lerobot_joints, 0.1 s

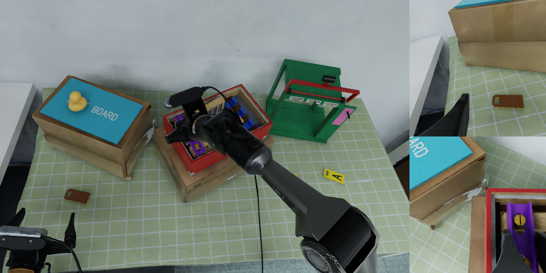R joints 42 104 -90 -9 44 14, 392 -1 240, 51 30 -80, 50 -86 0, 23. L joints 5 0 3 1 22 13, 174 310 160, 93 7 -37, -2 -98 -22, 100. Camera 5 2 849, 51 -7 -86, 1 -100 9
{"right_j1.pos": 42.0, "right_j2.pos": 103.8, "right_j3.pos": -90.3, "right_j4.pos": -9.1, "right_j5.pos": 44.2, "right_j6.pos": 14.0, "right_grip.pos": 23, "left_j1.pos": 4.6, "left_j2.pos": -0.3, "left_j3.pos": 2.5, "left_j4.pos": 0.7, "left_j5.pos": 22.1, "left_j6.pos": 12.6, "left_grip.pos": 100}

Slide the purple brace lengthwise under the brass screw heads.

{"right_j1.pos": 41.7, "right_j2.pos": 105.1, "right_j3.pos": -92.1, "right_j4.pos": -9.2, "right_j5.pos": 44.2, "right_j6.pos": 14.2, "right_grip.pos": 16, "left_j1.pos": 4.6, "left_j2.pos": -0.3, "left_j3.pos": 2.5, "left_j4.pos": 0.7, "left_j5.pos": 22.1, "left_j6.pos": 12.6, "left_grip.pos": 100}
